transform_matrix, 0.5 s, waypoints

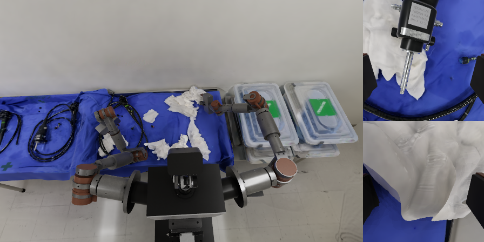R 722 -196 68, 79 28 -55, 53 13 84, 71. L 452 465 144, 24 3 -97, 66 -74 14, 72. Camera -174 22 1321, 49 -3 -87, -5 -100 0
right matrix: -0.304 0.533 0.789 0.722 0.951 0.127 0.280 -0.196 0.049 0.836 -0.546 0.068; gripper: 0.071
left matrix: 0.715 0.657 0.239 0.452 0.670 -0.742 0.035 0.465 0.200 0.136 -0.970 0.144; gripper: 0.072

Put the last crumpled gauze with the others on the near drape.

right matrix: -0.305 0.520 0.798 0.722 0.951 0.122 0.285 -0.194 0.051 0.845 -0.532 0.073; gripper: 0.072
left matrix: 0.716 0.656 0.239 0.451 0.669 -0.742 0.034 0.463 0.200 0.135 -0.971 0.143
